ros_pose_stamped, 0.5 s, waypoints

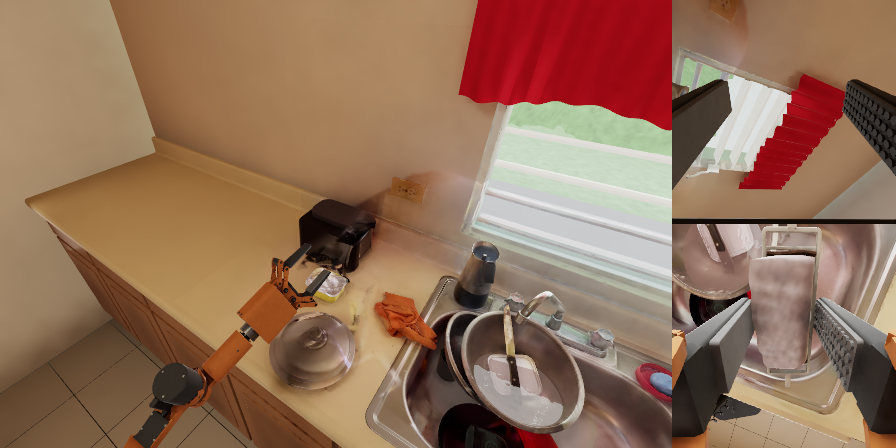R 267 -584 251, 28 9 -95, -28 -94 -18, 40. L 562 36 300, 72 -63 29, 8 49 87, 71. Base. Camera 49 -1 761, 81 0 -59, 0 -100 0
right_pose: {position: {x: 0.2669, y: -0.5840, z: 0.2509}, orientation: {x: -0.976, y: 0.154, z: -0.135, w: 0.069}}
right_gripper: {position: 0.0398}
left_pose: {position: {x: 0.5615, y: 0.0361, z: 0.3005}, orientation: {x: 0.476, y: 0.356, z: 0.167, w: 0.787}}
left_gripper: {position: 0.0712}
base: {forward: 0.0000, left: 0.0000, turn_left: 0.000}

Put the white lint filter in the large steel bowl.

right_pose: {position: {x: 0.2669, y: -0.5841, z: 0.2509}, orientation: {x: -0.976, y: 0.154, z: -0.136, w: 0.077}}
right_gripper: {position: 0.0355}
left_pose: {position: {x: 0.5615, y: 0.0363, z: 0.3005}, orientation: {x: 0.475, y: 0.356, z: 0.168, w: 0.787}}
left_gripper: {position: 0.0726}
base: {forward: 0.0099, left: 0.0132, turn_left: 0.049}
